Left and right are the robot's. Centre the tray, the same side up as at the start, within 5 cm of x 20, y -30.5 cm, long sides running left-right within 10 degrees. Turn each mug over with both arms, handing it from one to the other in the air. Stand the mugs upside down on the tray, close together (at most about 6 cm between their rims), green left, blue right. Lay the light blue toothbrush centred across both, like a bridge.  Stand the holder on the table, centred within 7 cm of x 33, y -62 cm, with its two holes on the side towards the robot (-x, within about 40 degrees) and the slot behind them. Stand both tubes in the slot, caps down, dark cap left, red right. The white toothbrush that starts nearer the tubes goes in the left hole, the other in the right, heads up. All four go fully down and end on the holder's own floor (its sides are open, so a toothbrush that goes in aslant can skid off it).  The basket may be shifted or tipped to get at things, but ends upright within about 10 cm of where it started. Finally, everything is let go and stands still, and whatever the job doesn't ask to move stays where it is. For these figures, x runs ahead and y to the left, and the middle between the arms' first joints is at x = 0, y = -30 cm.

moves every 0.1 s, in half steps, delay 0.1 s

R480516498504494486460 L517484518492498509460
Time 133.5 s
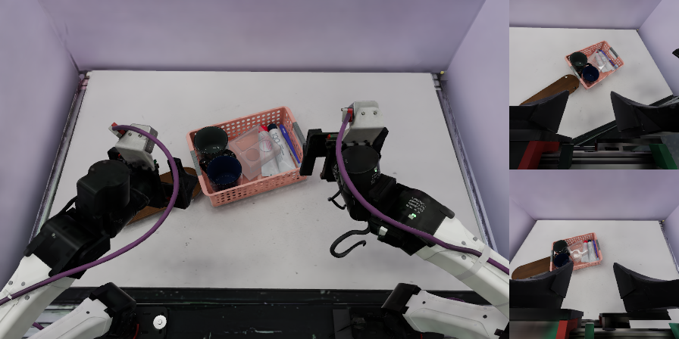C559 R536661361489524596599508509086 L461669351538534586592479467087

R460532495506488471460 L533468534482494517460
R446544494511482459470 L550450550474492527460
R439542498514480453500 L555446558471488530479
R464516505516490468500 L527470535479488524484
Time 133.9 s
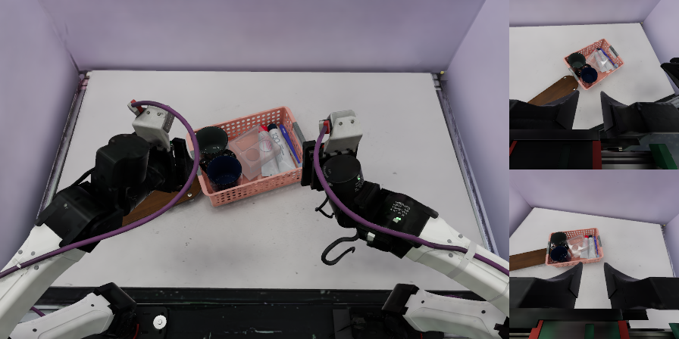C559 R529670359484527595598492519046 L469662358535546582594486469034

R465506507519492468500 L517470525479486524494
R461506504520490467500 L512464521478486526500
R450520501521486460500 L530440536477486527500
R443532501520482454500 L539446544472486532500
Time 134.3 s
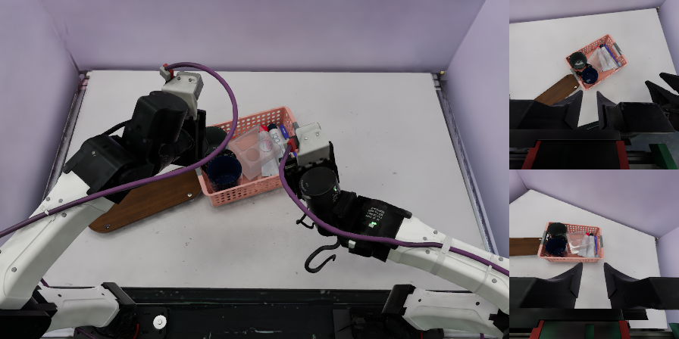C559 R522674359480525595593474527046 L476654365526556578596492473028

R444530503520484454500 L516488523473488529500
R441524502521484456500 L490506494481490523500
R438522501521482456500 L468512472488492516500
R437524502522482455500 L469494474498494508500
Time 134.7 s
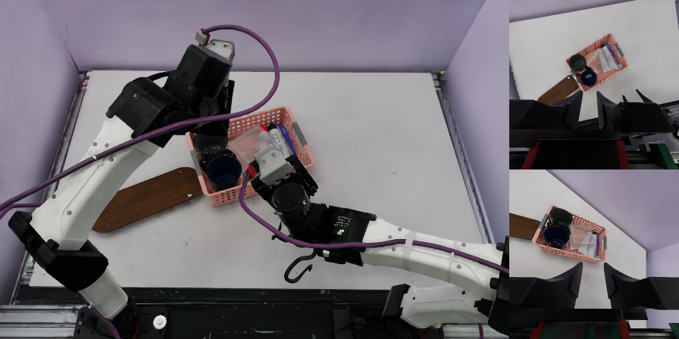C559 R512684358474526593577448536046 L481655370516569570597501477028

R433524504522482455500 L479484484502494503500
R430524503522482455500 L486482487504496500500
R424520505521482456500 L488482491
R418512506522482457500 L493484495
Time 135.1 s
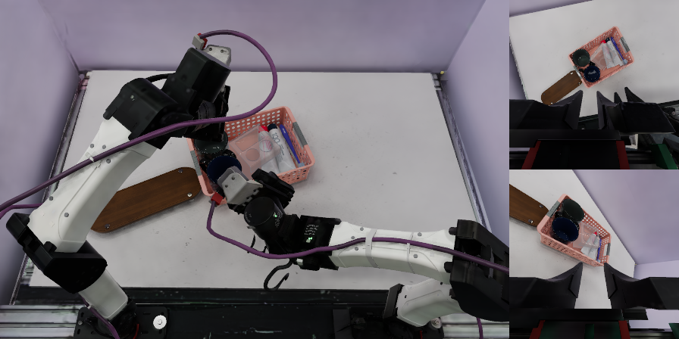C559 R503692357470529591558430541046 L479654368514569571597502478028

R438488508518488476500 L497490499
R433478511520488479500 L502498503
R426476513520488479500 L505502504
R430476511518490483500 L505504504
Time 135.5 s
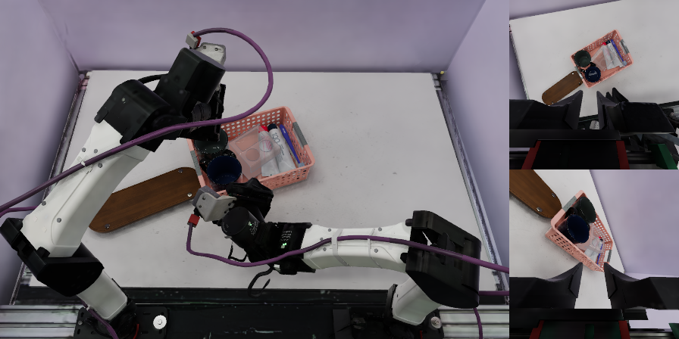C559 R494697358468530590540418542046 L478652367514568572598502479028

R420486509516488479500 L505504504
R420488509515488475500 L505504504
R423482510516488479500 L505504504
R415488510515488478500 L505506504
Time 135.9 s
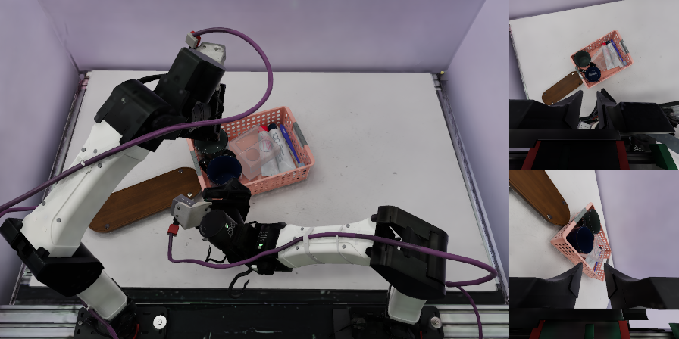C559 R482700359465531588524412541046 L478652367514568572598502479028

R415494510514486473500 L504506502
R415490510514488476500 L504504502
R413498509513486471500 L503502501
R413506506512484470500
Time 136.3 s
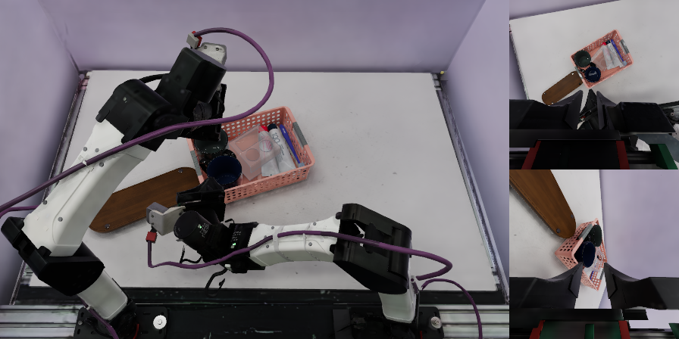C559 R471702361463532587510408538046 L478652368514568572598502479028

R424504505512486472500
R423514503510486473500
R424524500510486473500
R440514500508490482500
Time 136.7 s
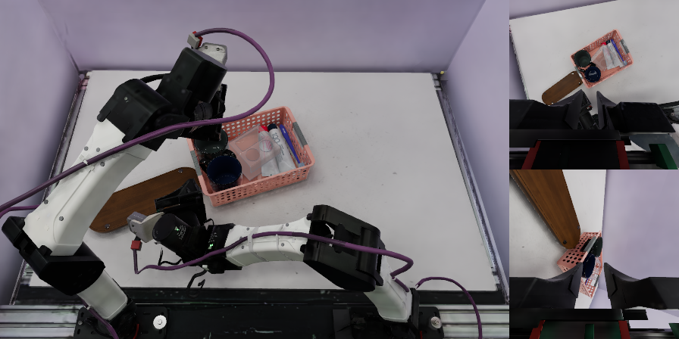C559 R460707362463534586495406534046 L478652368514568572598502479028

R445528497507492484500
R452538493505492485500
R450542494505494493500
R458546492503496498500
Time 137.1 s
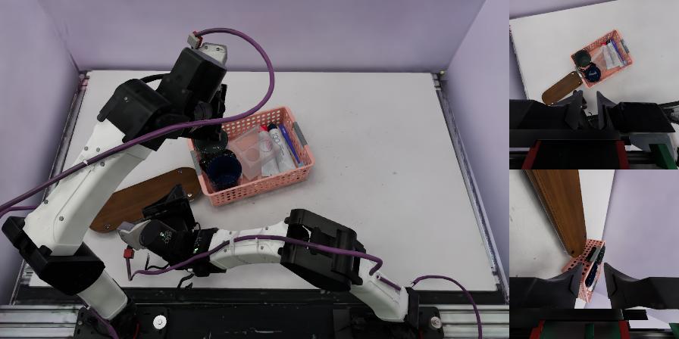C559 R453715362462536585484407533046 L478652368514568572598502479028

R467540491
R472510495504500507500
R471496498506500510500
R469490499505500513500
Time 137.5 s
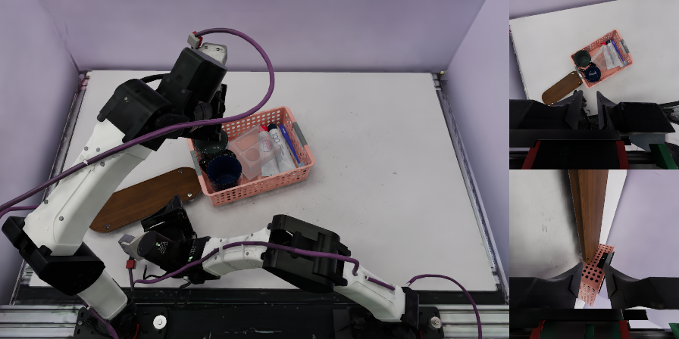C559 R452724361463539584479408533046 L478652368514568572598502479028

R471492498505500513500
R475498496506500510500
R477498497506500510500
R476496498506500510500
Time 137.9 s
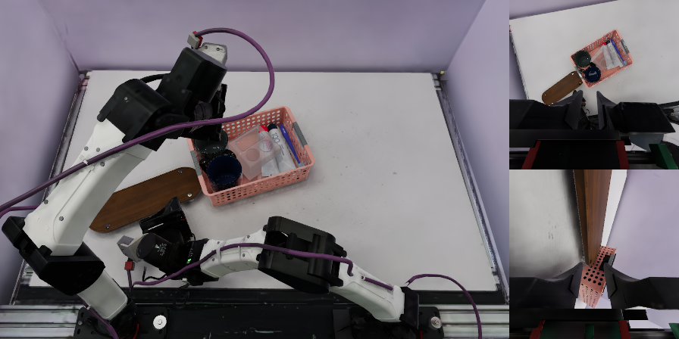C559 R451727360462538584480408533046 L478652368514568572598502479028

R476494498506502510500
R478494499505502509500
R478488499505502509500
R481480499505502509500
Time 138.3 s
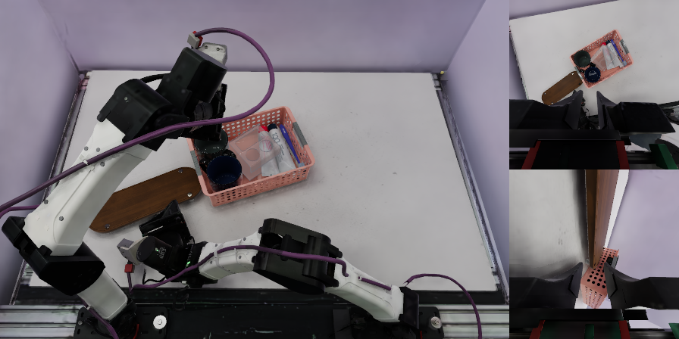C559 R450730360462538584480408533046 L479652368514568572598502479028

R482476501506502510500
R484474500506502510500
R484476500505502509500
R486478499505502509500
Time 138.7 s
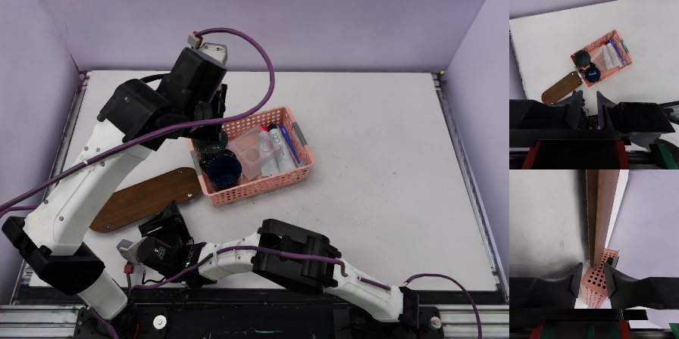C559 R449729360461537584481407532046 L479652368514568572598502479028

R488480500505502509500
R493486500503502505500
R498494501
hold
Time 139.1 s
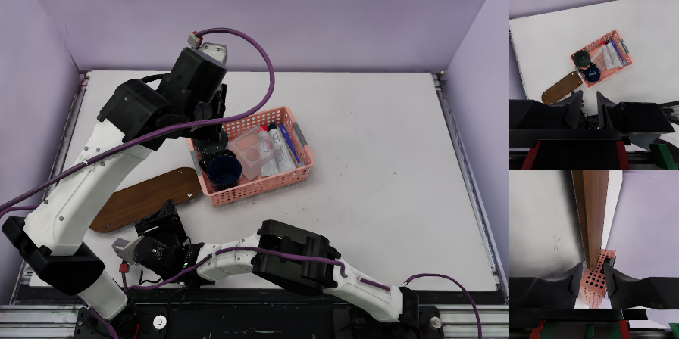C559 R447727360461535585485406531046 L479652368514568572598502479028

hold
R503504501
R503504501
R503504501
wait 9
R498510504
R496516509
R494522513
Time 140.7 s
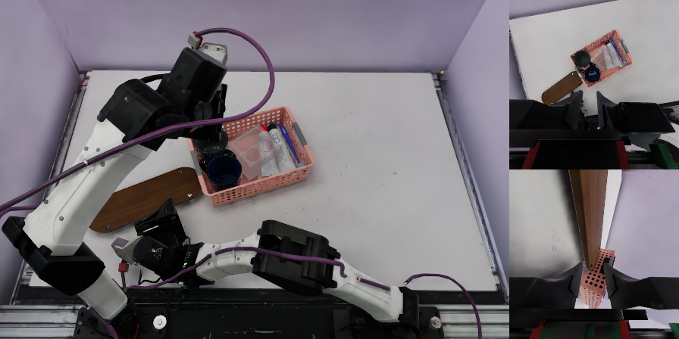C559 R447728360462535585483406531046 L479652368514568572598502479028

R490522515
R486512520
R482500524501500506500
R481496532500500507500
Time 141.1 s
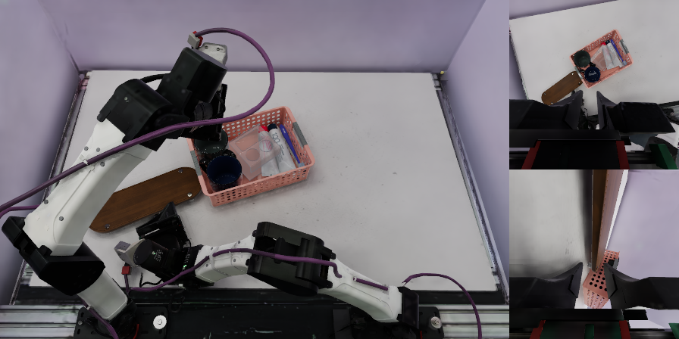C559 R447732361462536585481407531046 L479652368514568572598502479028

R481496534500500507500
R482496533500498507500
R483494531
R485496525
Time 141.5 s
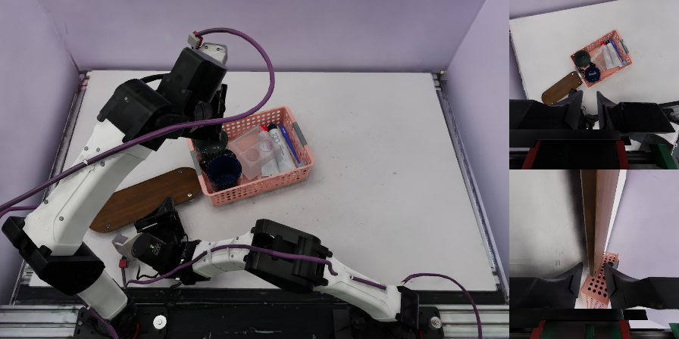C559 R445732365463535586482406530046 L479652368514568572598502478028

R484494523500498504500
R484494523501498506500
R485492525503498505500
R487492521
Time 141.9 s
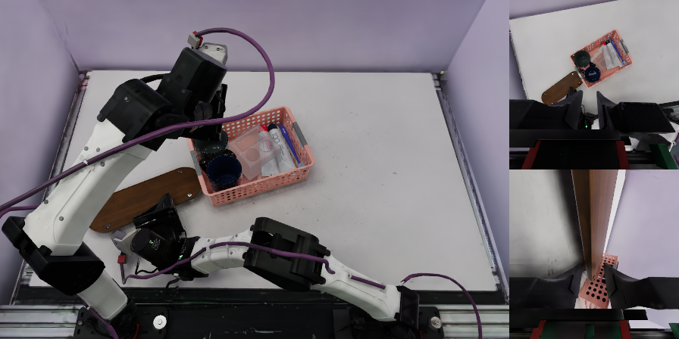C559 R444732367463534586482406530046 L479652368514568572598502478028

R488492519501498506500
R489492513500498507500
R490494510500498507500
R490494510500498507500
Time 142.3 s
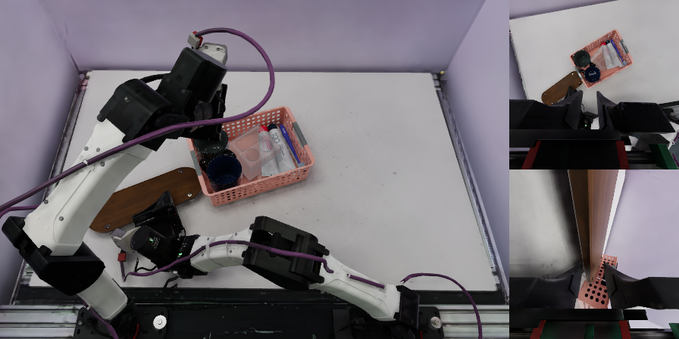C559 R444732368463534586482406529046 L479652368514568572598502478028

R490494510500498507500
R492494509500498507500
R494494506
R495494503
R497494499
